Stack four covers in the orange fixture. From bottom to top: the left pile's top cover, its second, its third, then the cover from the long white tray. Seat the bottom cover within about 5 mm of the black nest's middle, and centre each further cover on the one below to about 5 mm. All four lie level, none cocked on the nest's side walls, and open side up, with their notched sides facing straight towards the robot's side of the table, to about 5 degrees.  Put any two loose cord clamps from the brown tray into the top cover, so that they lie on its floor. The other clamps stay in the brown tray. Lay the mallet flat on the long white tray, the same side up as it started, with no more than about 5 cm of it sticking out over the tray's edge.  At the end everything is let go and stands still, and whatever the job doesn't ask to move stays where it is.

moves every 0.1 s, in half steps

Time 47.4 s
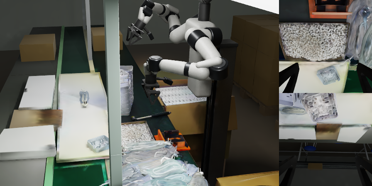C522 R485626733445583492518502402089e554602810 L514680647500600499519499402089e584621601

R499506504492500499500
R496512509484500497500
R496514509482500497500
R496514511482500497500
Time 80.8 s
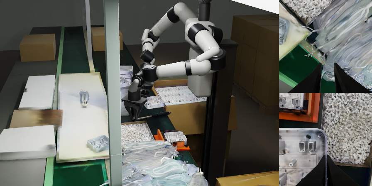C522 R509699679511594467404502473002e521627772 L494684605500600500587500451019e580610599

R539536450497506504498
R541538451497504504499
R541538451497504504499
R541536452
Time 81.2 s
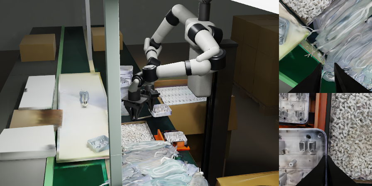C522 R518707670510594467403501476002e523637764 L494684605500600500587500451019e580610599

R541536451500506502499
R539536450499506504499
R537534452497506504499
R524522468
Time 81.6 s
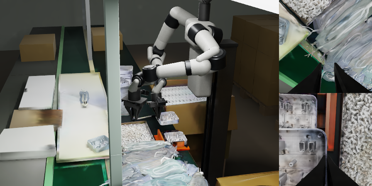C522 R527715662509594466402502479002e527647756 L494684605500600500587500451019e580610599

R514518476
R512516478499504504499
R512516476499504504499
R514514478
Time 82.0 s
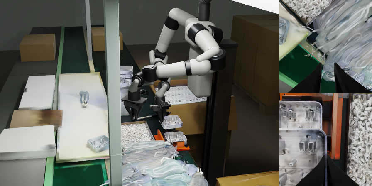C522 R530718658509594466402502481002e530651753 L494684605500600500587500451019e580610599

R505510483499504504498
R500506486499504504498
R502506486
R498506487
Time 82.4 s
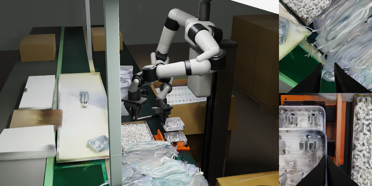C522 R532720656509594466402502482002e532653750 L494684605500600500587500451019e580610599

R500508488
R502508488499502504498
R497504491
R495500495
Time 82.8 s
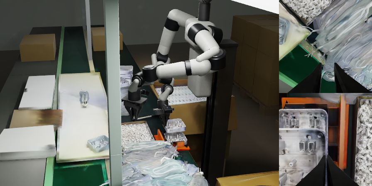C522 R534721655509594466402503482002e533654749 L494684605500600500587500451019e580610599

R490498498
R490498498
R491498496
R491498496
R494500497
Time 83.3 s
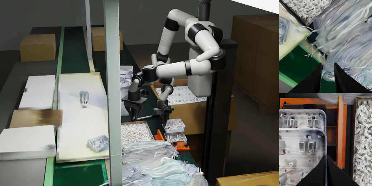C522 R533721655507594466402502483002e533654749 L494684605500600500587500451019e580610599

hold
hold
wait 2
R510504479494500499499
R520510459490500498499
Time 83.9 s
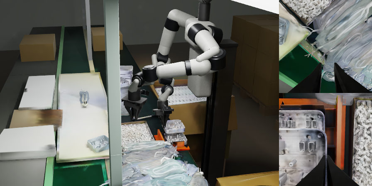C522 R534722653506593465401500483002e534655747 L494684605500600500587500451019e580610599

R528510446486500498499
R526506446488500498498
R518504467492500499498
R509508485
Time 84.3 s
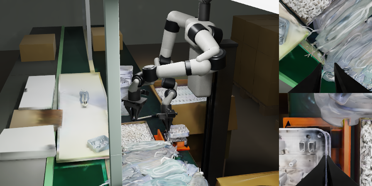C522 R537724645507591459401500483002e537658743 L494684605500600500587500451019e580610599

R501514496
R500518500
R501516496
R502510500
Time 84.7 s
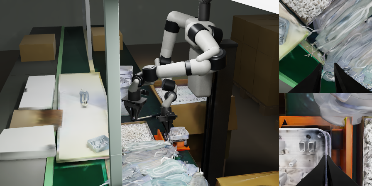C522 R537727645507591459401500483002e538658743 L494684605500600500587500451019e580610599

R501504506
R498500510
R498500512
R499500508502500500498
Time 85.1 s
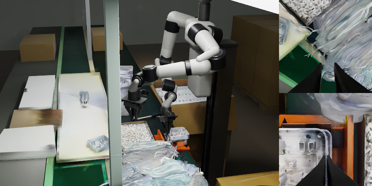C522 R538728646507591459401500483002e538658744 L494684605500600500587500451019e580610599

R499502506
R500504502506500499498
R500506502510500500498
R496508499510500500498
